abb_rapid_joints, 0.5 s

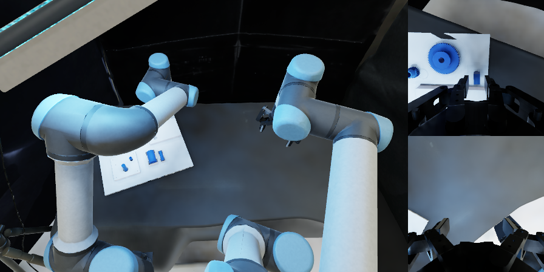R joints -205 -116 116 -90 -89 17, 335 -253 313, 1 1 -100, -66 -75 -1, 85. L joints -201 -54 86 -122 -90 -39, 686 126 63, 1 1 -100, 30 -95 -1, 27. Camera -81 5 982, 54 -4 -84, -7 -100 0
T_ROB_R: MoveAbsJ [-205.0,-116.2,115.7,-90.0,-89.3,16.7], vmax, fine, tool0;
T_ROB_R: g_MoveTo 84.9;
T_ROB_L: MoveAbsJ [-201.4,-53.9,85.8,-122.3,-89.5,-39.2], vmax, fine, tool0;
T_ROB_L: g_MoveTo 26.8;

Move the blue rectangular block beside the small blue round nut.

T_ROB_R: g_MoveTo 85.0;
T_ROB_L: MoveAbsJ [-201.4,-52.9,86.3,-123.6,-89.6,-39.2], vmax, fine, tool0;
T_ROB_L: g_MoveTo 27.2;
